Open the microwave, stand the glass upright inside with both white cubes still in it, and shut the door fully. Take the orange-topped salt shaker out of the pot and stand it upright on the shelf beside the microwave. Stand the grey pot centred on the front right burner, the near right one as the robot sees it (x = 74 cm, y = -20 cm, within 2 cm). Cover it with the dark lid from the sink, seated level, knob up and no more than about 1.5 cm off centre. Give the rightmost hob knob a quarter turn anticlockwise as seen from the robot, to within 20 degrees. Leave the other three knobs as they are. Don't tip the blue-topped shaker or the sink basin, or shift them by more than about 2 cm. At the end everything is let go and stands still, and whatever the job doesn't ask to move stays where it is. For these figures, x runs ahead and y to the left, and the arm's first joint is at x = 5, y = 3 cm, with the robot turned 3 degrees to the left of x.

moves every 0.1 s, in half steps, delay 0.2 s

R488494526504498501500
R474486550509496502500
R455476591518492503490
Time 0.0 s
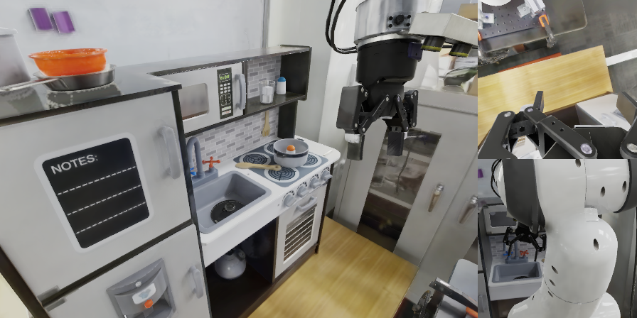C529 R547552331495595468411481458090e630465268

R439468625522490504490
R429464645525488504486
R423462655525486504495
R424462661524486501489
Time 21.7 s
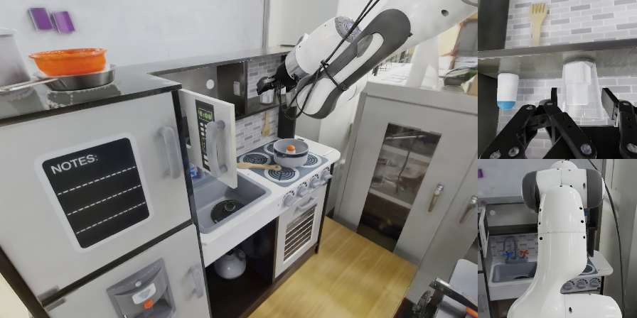C529 R518554459459553574413500451051e593483325

R500500500500500500460
R500500500500500500460
hold
hold
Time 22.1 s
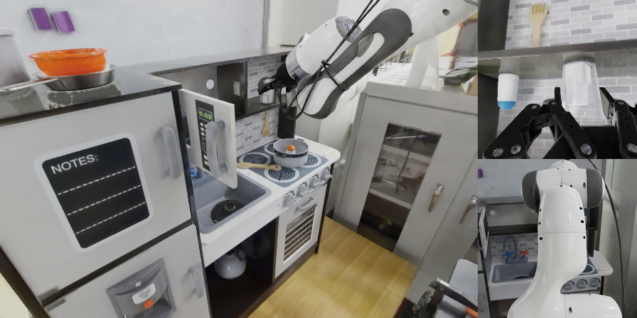C529 R518554459459553574413500451050e593482324

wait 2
R505486494
R509470485
R529462449
R546458417
R559468384
R566480362497498498490
R528492352496492499490
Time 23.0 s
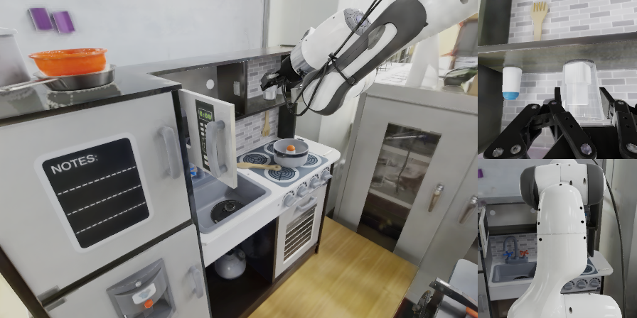C529 R522549452458552575413500451050e596477317

R490498353496486499490
R445500364498480499490
R419502379501478498490
R405500394501476498490
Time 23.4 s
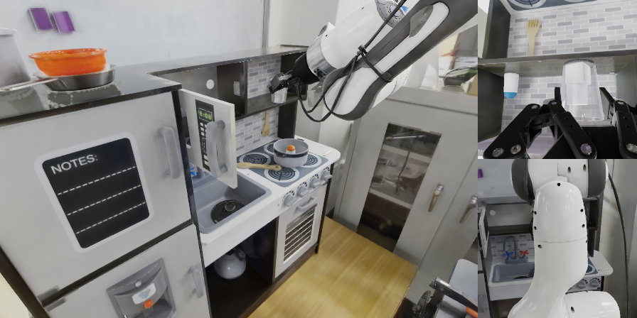C529 R522548431454553571416499446050e601470306

R399500405502478497490
R399498412504478498490
R395496414504478498490
R399496422504478498490
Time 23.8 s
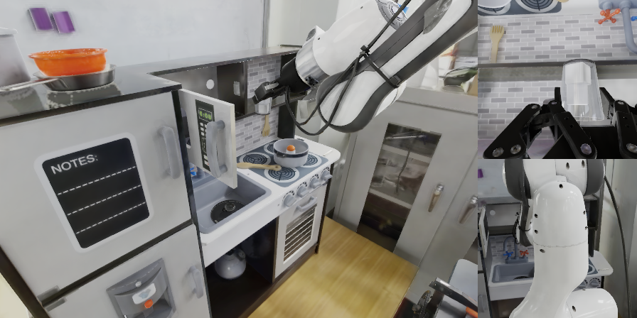C529 R505549413445554564424499435050e600469300

R406494435504480498490
R421494475503486500490
R430492509503492500490
R443492534
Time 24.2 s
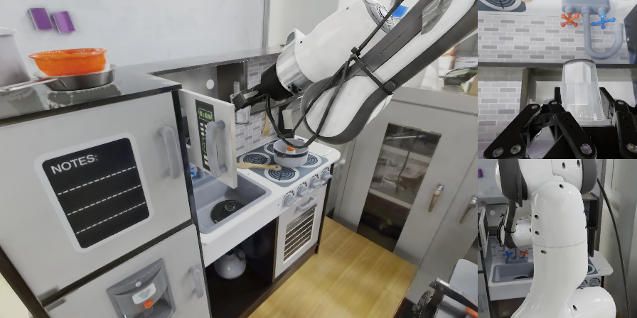C529 R493550401439554558430499429050e598469298

R453496547
R464500543
R470502535
R476502527
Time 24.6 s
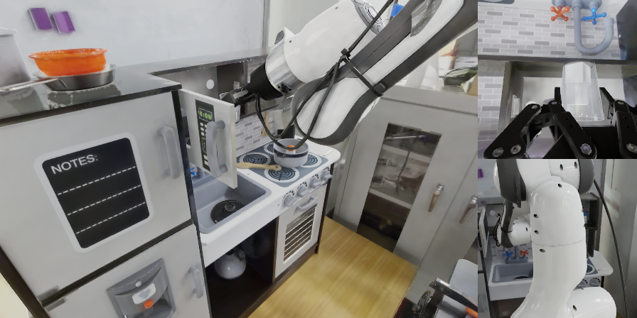C529 R488549403438553558431500427050e596470299

R479500521
R480500520
R481498521
R483498519
